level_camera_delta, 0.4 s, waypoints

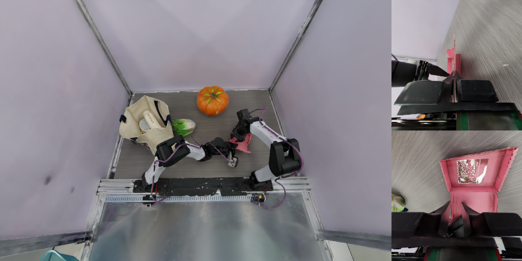R 228 890 448, -6 96 28, 83 20 -52, 30. L 231 889 395, 94 30 14, -21 86 -47, 1. Camera 951, -2 87 50, 100 3 0

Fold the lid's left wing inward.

R489490507500498505505 L500500500500500500499
